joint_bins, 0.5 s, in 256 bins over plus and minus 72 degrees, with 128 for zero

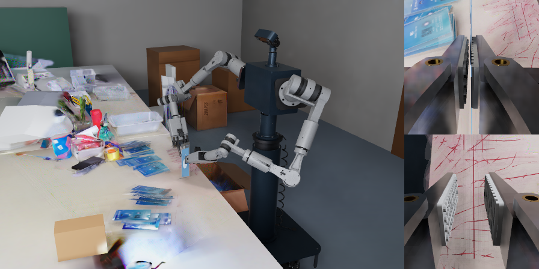R joints -67 62 67 -105 74 76 -45, 378 -158 29, -2 56 -83, 100 3 -1, 20. L joints 62 87 -72 -96 -67 59 55, 431 88 94, 18 -87 -46, -97 -8 -23, 2. Camera 939 1676 838, -32 -88 -34, -94 34 0

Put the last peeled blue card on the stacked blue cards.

133 124 131 121 133 134 136 70 125 132 121 134 129 134 79 0
